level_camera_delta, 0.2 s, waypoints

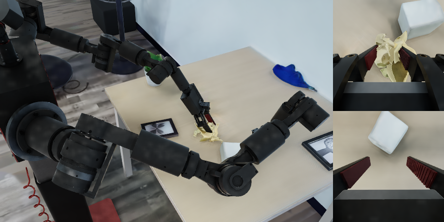R 327 880 730, -12 97 22, 87 0 49, 86. L 200 924 936, 52 84 -15, -29 1 -96, 50. Camera 985, 0 66 75, 100 0 0

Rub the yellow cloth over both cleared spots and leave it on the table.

R500500500 L467501469502507506492
